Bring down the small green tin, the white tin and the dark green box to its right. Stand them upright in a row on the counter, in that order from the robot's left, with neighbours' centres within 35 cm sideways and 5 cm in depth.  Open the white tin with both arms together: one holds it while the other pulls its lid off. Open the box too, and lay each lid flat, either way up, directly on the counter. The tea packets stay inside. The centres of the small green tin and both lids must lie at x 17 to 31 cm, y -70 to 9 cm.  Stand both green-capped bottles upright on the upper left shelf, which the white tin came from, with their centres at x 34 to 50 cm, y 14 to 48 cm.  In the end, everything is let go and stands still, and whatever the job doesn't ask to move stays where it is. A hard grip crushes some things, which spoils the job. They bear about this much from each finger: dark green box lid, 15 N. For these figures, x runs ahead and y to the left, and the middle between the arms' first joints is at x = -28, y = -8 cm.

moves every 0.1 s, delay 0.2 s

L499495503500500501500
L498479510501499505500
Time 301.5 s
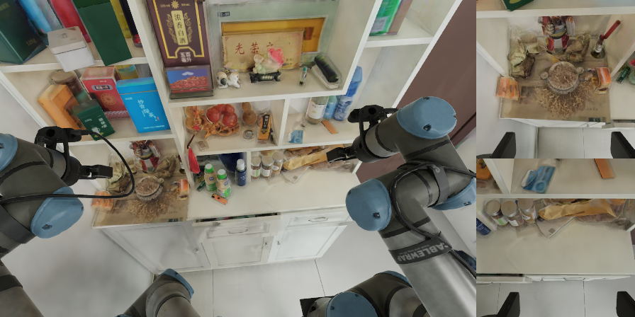C550 R578640366496589546599499510088 L395636350493587549599503510088

L496456522503497509500
L497432534507495513500
L502413546512493514500
L513396555518492514500
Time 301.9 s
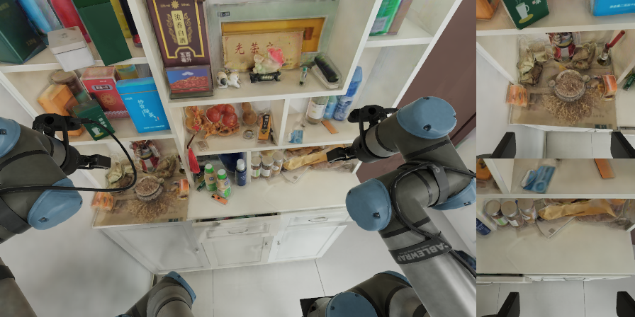C550 R578640366496589546599499510088 L394626355485585551599510513088

L526385560524491512500
L539379558529491508500
L549382550532492502500
L555392539531494497500
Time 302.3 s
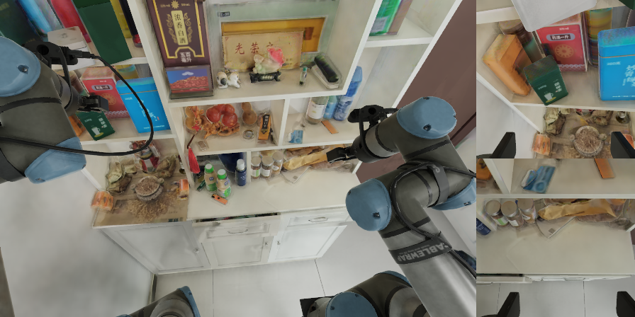C550 R578640366496589546599499510088 L400587375465566567594522527088

L554409527528495494500
L545430516523497494500
L529457508515498495500
L512481503506499498500
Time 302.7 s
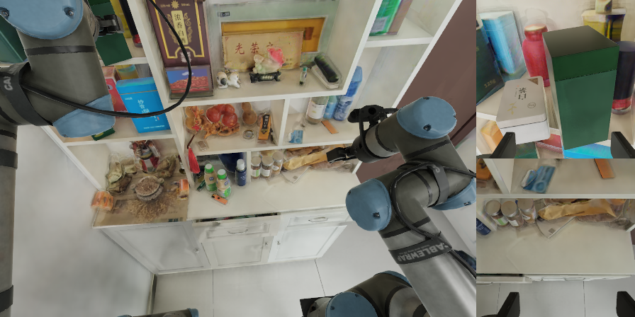C550 R578640366496589546599499510088 L419549389460538584591507540088

L503495501
hold
hold
hold
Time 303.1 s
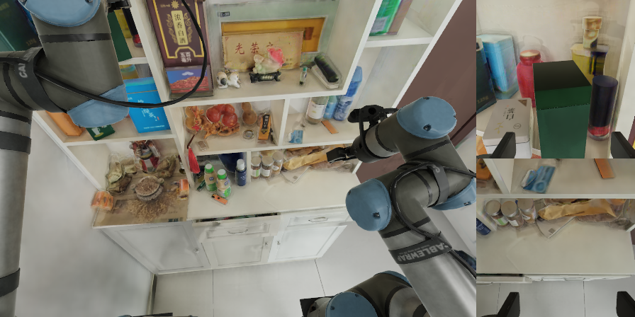C550 R578640366496589546599499510088 L424541391460531586591500542088

hold
L498504503500501500500
L497508506500502500500
L495512508500503500500
L495511507501503500500
L495511508501503500500
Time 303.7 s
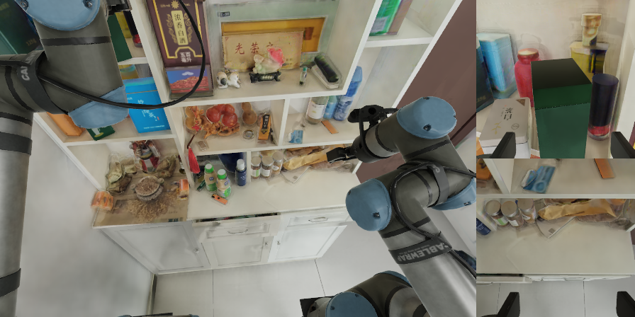C550 R578640366496589546599499510088 L423544393462531587592501540088

L495511508500503500500
L495511508500503500500
L495511508
L496511509500502500500
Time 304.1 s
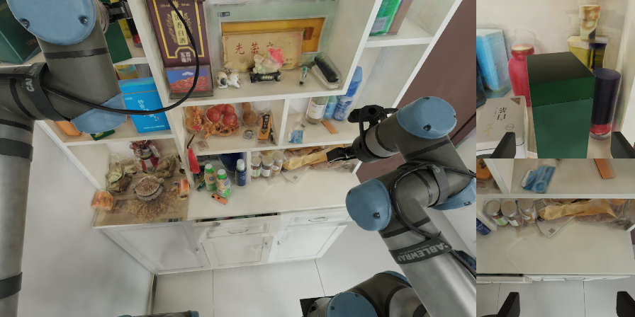C550 R578640366496589546599499510088 L421548395465531588593500537088

L495510510500502500500
L495509512
L495508513
L495507514
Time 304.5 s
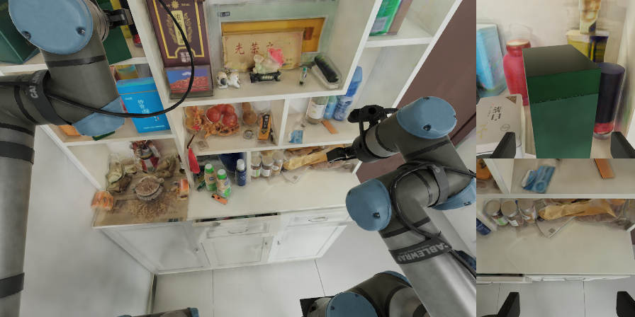C550 R578640366496589546599499510088 L420551399467531589594500535088

L495506515
L495506515
L495504514
L495504512
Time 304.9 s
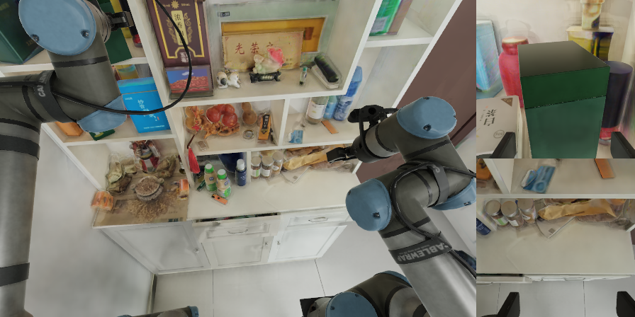C550 R578640366496589546599499510088 L418554404467531589594500534088

L496503511
L497503510
L497502509
L498501505
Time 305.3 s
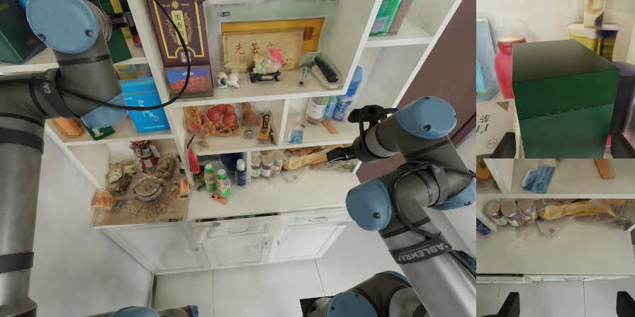C550 R578640366496589546599499510088 L416555408467531589594500534088

L499500502
hold
hold
hold
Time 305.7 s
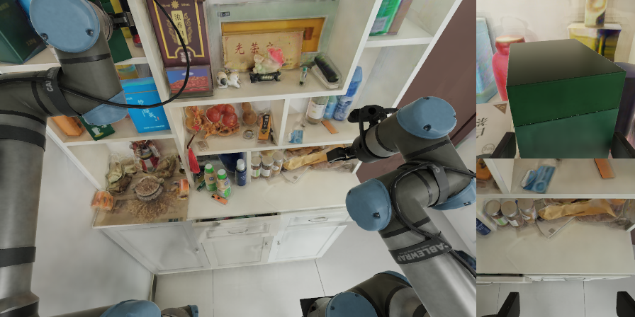C550 R578640366496589546599499510088 L415556410467531589594500534088

hold
L500500500500501500466
L500500500500501500466
L500500500500500500466
L501500499500500500474
L501500499500500500474
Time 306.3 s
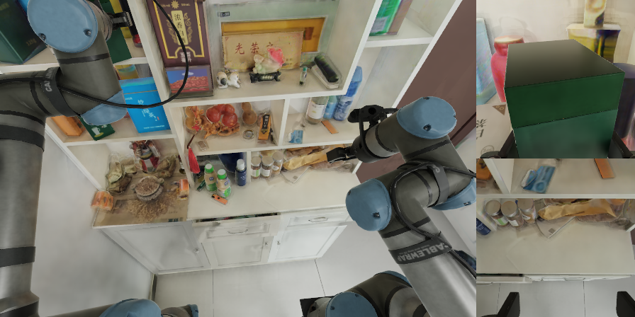C550 R578640366496589546599499510088 L415556410468531589594500534080

L500500500500500500474
hold
hold
hold
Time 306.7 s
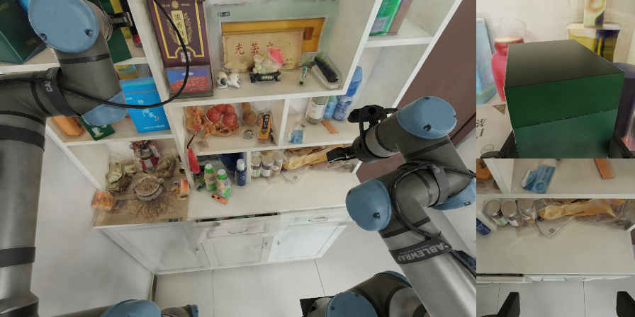C550 R578640366496589546599499510088 L415556410468531589594500534080

hold
R505500501 L501495499
R510500503499501500500 L502490498
R514501504498502500500 L504490494
R514500505497502500500 L506494491
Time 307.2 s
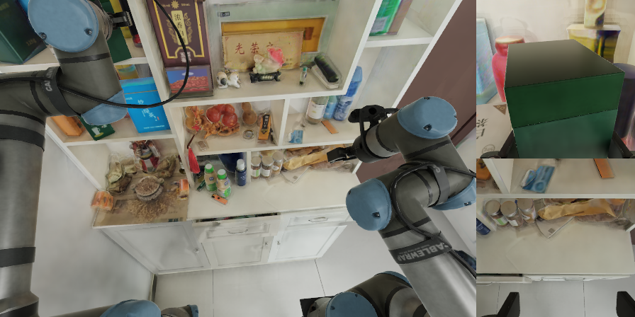C550 R580640366496589545599499510088 L416554409468531589594500534080

R514501504497502500500 L508498488
R514500504 L509499487
R514501504498502500500 L509500486
R514500504 L509499486
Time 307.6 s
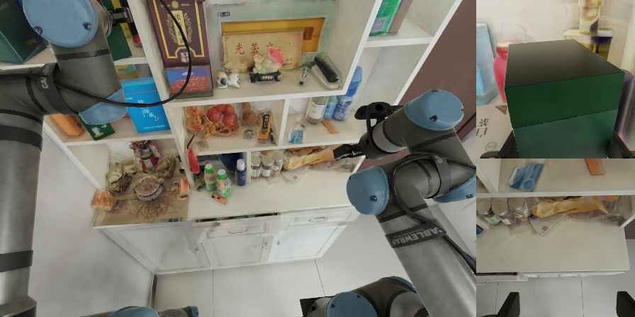C550 R584640368497590543600499508088 L418553407468531589594500534080

R514500504498502500500 L508499486
R514500504498502500500 L508499487
R515500505497502500500 L508500486
R515501504497502500500 L509500486
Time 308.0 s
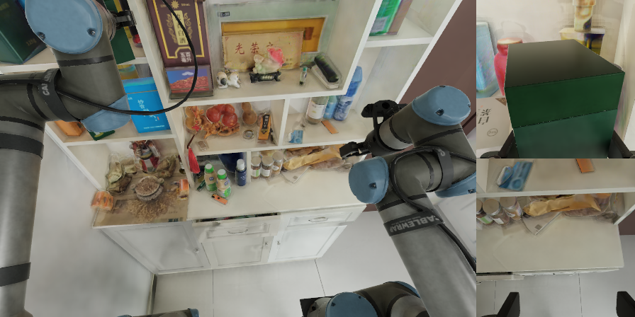C550 R590640369498591541600499506088 L421553402468531589594500534080

R515500504 L509500486
R514500504498502500500 L509499487
R514500504 L508499487
R513500504498502500500 L508500487
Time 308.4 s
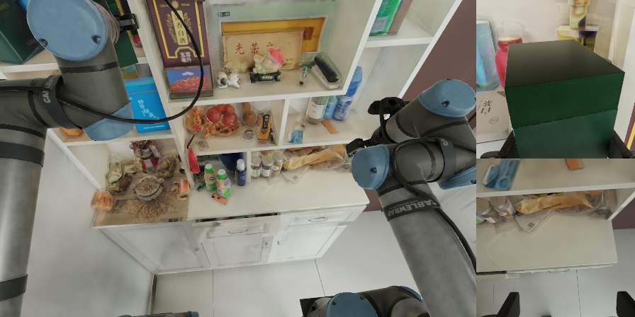C550 R595641371499593538600500503088 L425553397468531589594500534080

R509500503 L505500491
R508499503498501500500 L505499492
R508499502 L504498492
R509498503499501500500 L506498491
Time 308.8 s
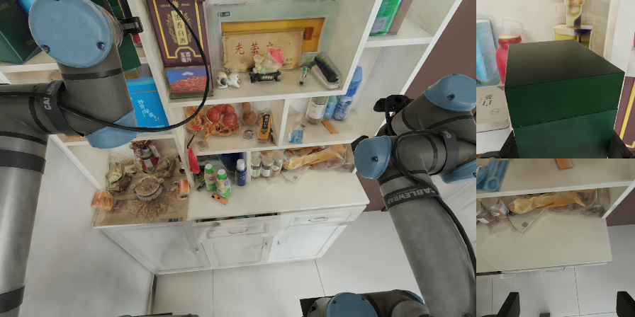C550 R599641372500593536600500501088 L428553393468531589594500534080

R508497502 L505498492
R507496502 L504497493
R506495501499500501500 L503496494
R505496501 L503495494
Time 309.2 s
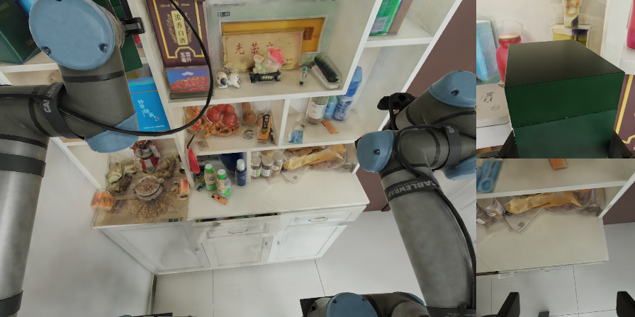C550 R602640373500594535600499500088 L430552391468531589594500534080

R503497501 L502496495
R505494501 L503493494
R507490502 L504490492
R509489502 L505488491
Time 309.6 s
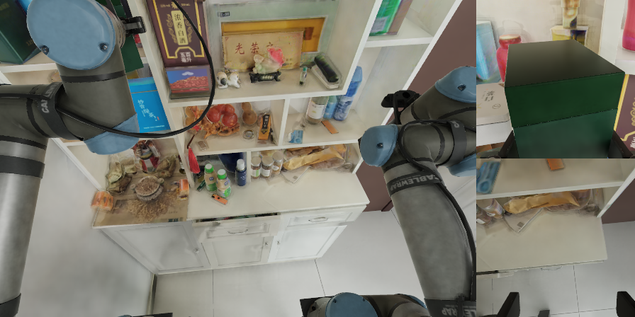C550 R604639373500594534600500500088 L431551389468531589594500534080

R507491501 L504491492
R504495500 L503493495
R502497500 L501497498
hold
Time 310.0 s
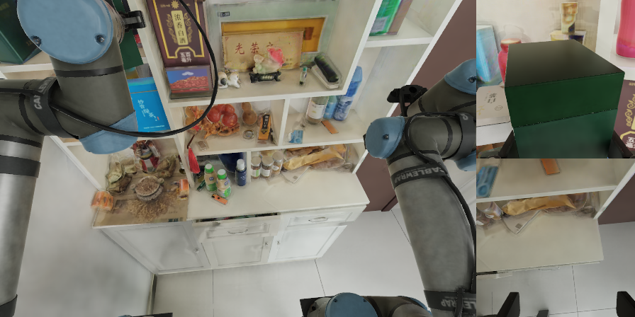C550 R606635374500594534600500500088 L432548387468531589594500534080

hold
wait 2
L506503499500501500490
L525513497500504501490
L550527492500508502490
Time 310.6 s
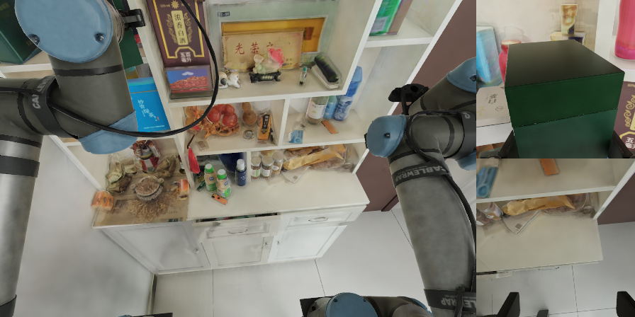C550 R607635374500594534600500500088 L433547386468531589594500534080

L572539483500512503490
L584547472501514503490
L587550462501515503490
L582550454502515503490
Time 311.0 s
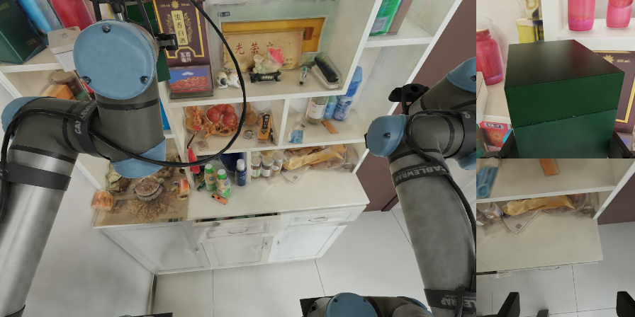C550 R607635374500594534600500500088 L456561382479530593598504521080

L570546452502513503490
L553538457502511502490
L532524470501507501490
L513510486500503500490
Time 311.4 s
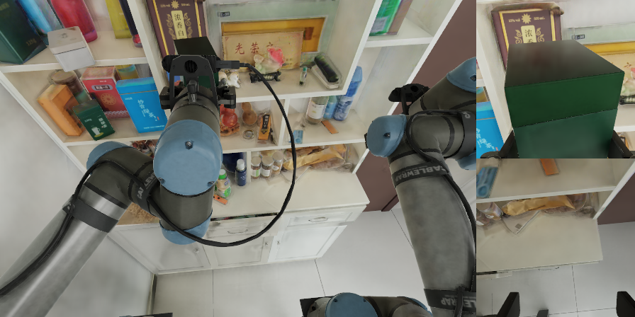C550 R607635374500594534600500500088 L481576368493528596600507505080

L503501496
hold
hold
hold
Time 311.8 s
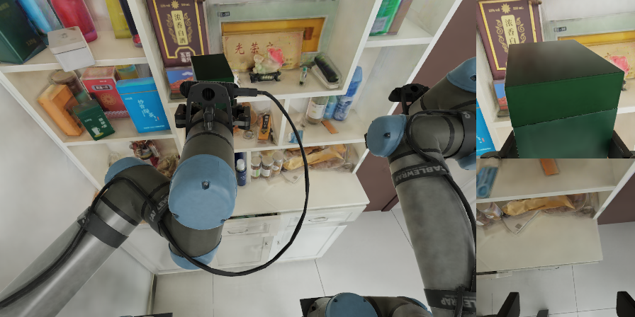C550 R607635374500594534600500500088 L487581362497528596600507501080

hold
L504502503
L514508511500501500490
L530518522500502500490
L546530533500503499490
L560544541500504499490
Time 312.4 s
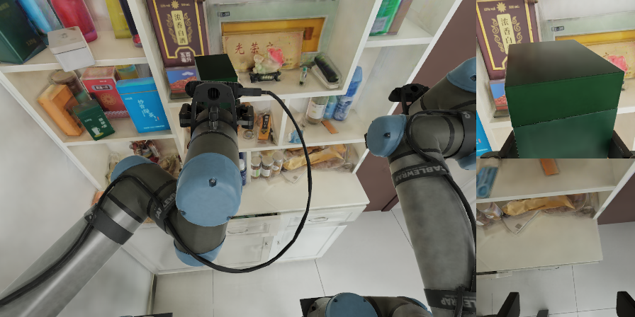C550 R607635374500594534600500500088 L492583366498528596600507500080

L571557545499505499490
L580571545499505499490
L586585542499506498490
L588599536499506498490
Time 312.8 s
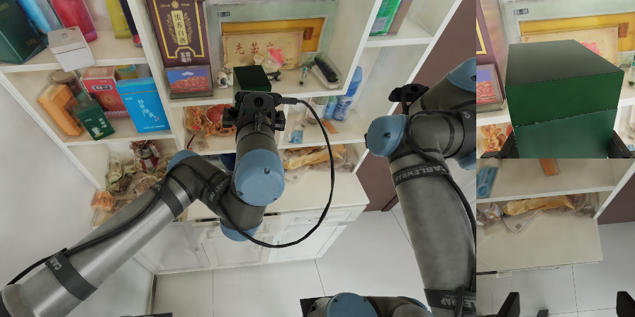C550 R607635374500594534600500500088 L516603382504528596600506495080

L586610528499506499490
L583618518499506499490
L575622508499506499490
L566623499498506498490
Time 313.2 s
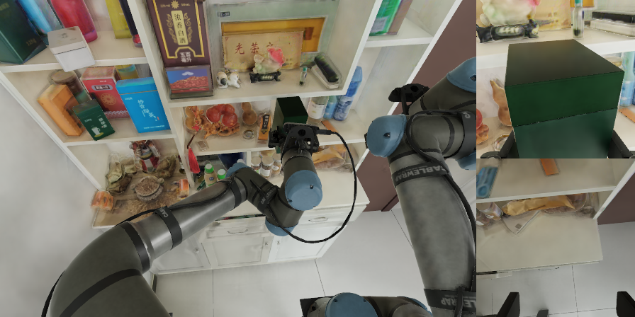C550 R607635374500594534600500500088 L544636393510529595599504488079

L555620491498505499490
L544612486499505499490
L533599482499504499490
L523582483499504499490
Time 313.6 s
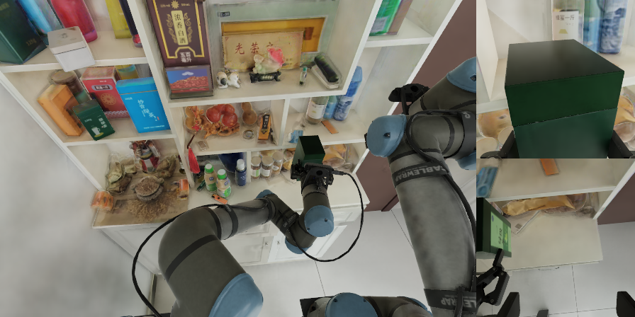C550 R607635374500594534600500500088 L568681393518531594598502481079

L516561485
L509538490
L504516495
L500504499
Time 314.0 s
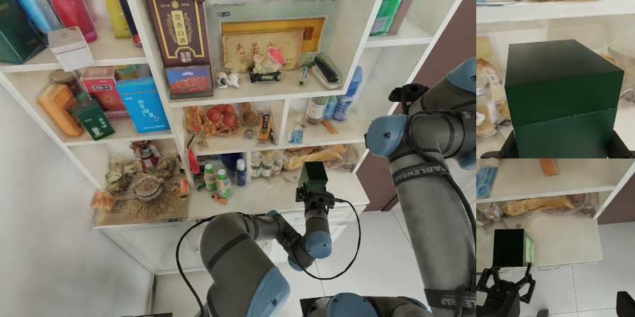C550 R607635374500594534600500500088 L576709388522531592597501477079

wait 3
L501504503
L502507507
L503510510
L503510510
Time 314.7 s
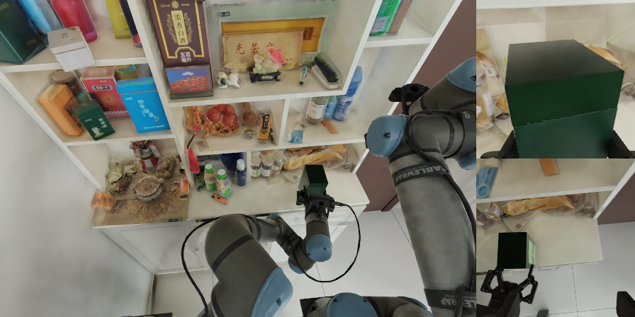C550 R607635374500594534600500500088 L577713388522531592597501477079

L503511510
L503511510
L502511507
L501511505
